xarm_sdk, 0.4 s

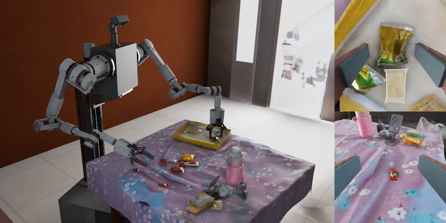R 399 -411 118, 94 -1 -35, 0 -100 3, 78. L 608 158 36, 0 0 -100, -81 -58 0, 67. Camera 949 -1676 884, -32 88 -34, 94 34 0
right.set_servo_cartesian([398.7, -410.6, 117.6, 174.7, -69.2, 5.2])
right.set_gripper_position(847)
left.set_servo_cartesian([608.2, 157.7, 35.6, -179.7, 0.0, -54.3])
left.set_gripper_position(726)

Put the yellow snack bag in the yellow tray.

right.set_servo_cartesian([398.7, -412.5, 115.9, 174.8, -69.1, 5.0])
left.set_servo_cartesian([596.9, 132.2, 79.4, -179.6, -0.4, -49.9])
left.set_gripper_position(811)
